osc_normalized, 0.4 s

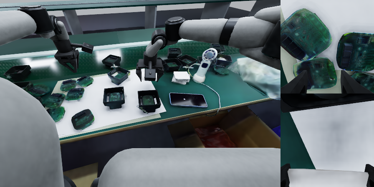R 499 21 69, -1 -1 -100, 6 100 -1, 75. L 523 373 119, 0 0 -100, -98 -18 0, 34. Base. Camera 63 62 418, 70 1 -72, 0 -100 -1

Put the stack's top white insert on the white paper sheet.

[-0.040, 0.235, -0.123, 0.003, -0.017, -0.024, -0.55, 0.000, 0.000, 0.000, 0.000, 0.000, 0.000, 0.24, 0.000, 0.000, 0.000]
